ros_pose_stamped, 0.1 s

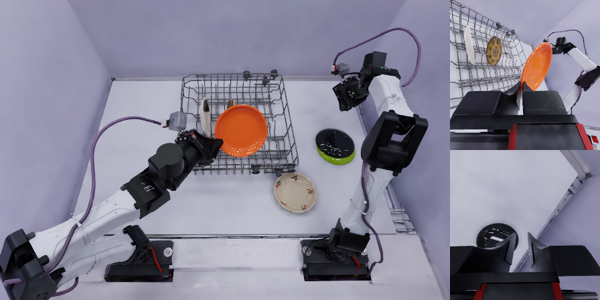R 515 -428 114, 48 7 -87, 50 -84 21, 30. L 261 61 259, 85 -51 -14, -30 -68 67, 5. Camera -117 47 858, 50 -1 -86, -1 -100 1
right_pose: {position: {x: 0.5150, y: -0.4278, z: 0.1143}, orientation: {x: 0.927, y: 0.279, z: 0.249, w: 0.039}}
right_gripper: {position: 0.0303}
left_pose: {position: {x: 0.2605, y: 0.0612, z: 0.2593}, orientation: {x: 0.751, y: 0.078, z: 0.524, w: 0.395}}
left_gripper: {position: 0.0049}

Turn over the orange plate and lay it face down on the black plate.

right_pose: {position: {x: 0.5087, y: -0.4119, z: 0.0718}, orientation: {x: 0.986, y: 0.071, z: 0.149, w: 0.001}}
right_gripper: {position: 0.0300}
left_pose: {position: {x: 0.2604, y: 0.0612, z: 0.2590}, orientation: {x: 0.751, y: 0.078, z: 0.524, w: 0.395}}
left_gripper: {position: 0.0000}
